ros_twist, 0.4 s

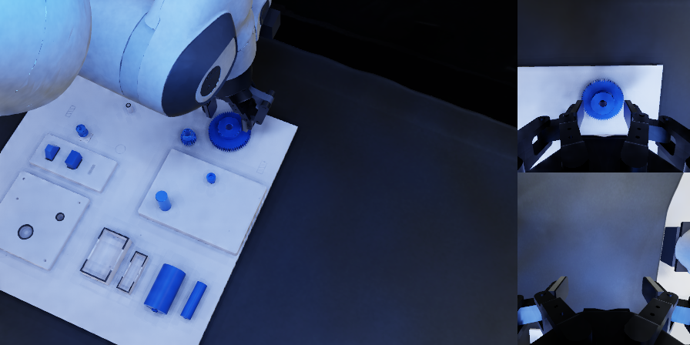R 322 -254 298, -3 0 -100, -100 0 3, 85. L 558 158 62, 2 -3 -100, -8 -100 3, 47. Camera 196 -13 787, 37 13 -92, 33 -94 0

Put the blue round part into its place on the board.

right_twist: {linear: {x: 0.000, y: 0.000, z: 0.000}, angular: {x: 0.00, y: 0.00, z: 0.00}}
right_gripper: {position: 0.085}
left_twist: {linear: {x: 0.001, y: 0.000, z: -0.006}, angular: {x: -0.01, y: 0.00, z: 0.01}}
left_gripper: {position: 0.047}
